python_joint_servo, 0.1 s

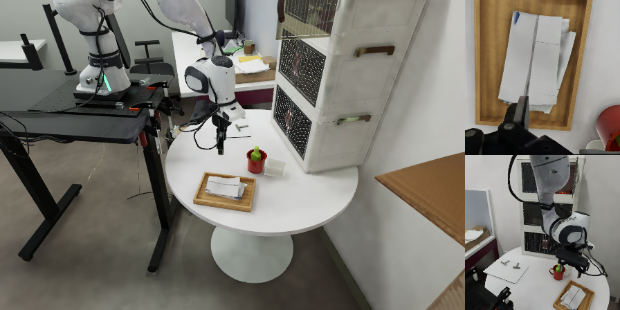R joints -26 47 -1 -114 3 159 -30, 513 -260 199, -1 1 -100, 1 100 1, 87. Camera 607 -1105 830, -5 78 -62, 100 7 1
arm.servo_j([-0.451, 0.817, -0.026, -1.982, 0.058, 2.777, -0.517])
arm.gripper.move(0.087)

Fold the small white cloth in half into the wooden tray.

arm.servo_j([-0.447, 0.798, -0.029, -2.004, 0.054, 2.785, -0.512])
